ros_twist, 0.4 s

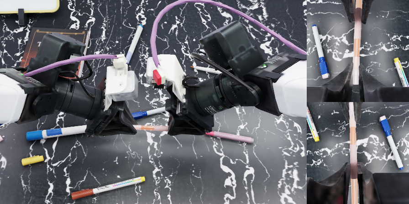R 228 -47 81, 4 75 -66, 100 -8 -2, 8. L 233 27 71, -4 -89 -46, -100 4 3, 8. Camera -117 -2 701, 54 -2 -84, -2 -100 1

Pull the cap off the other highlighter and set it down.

right_twist: {linear: {x: 0.052, y: -0.118, z: -0.002}, angular: {x: 0.04, y: -0.04, z: -0.11}}
right_gripper: {position: 0.000}
left_twist: {linear: {x: -0.026, y: 0.133, z: -0.007}, angular: {x: -0.04, y: -0.02, z: 0.11}}
left_gripper: {position: 0.000}
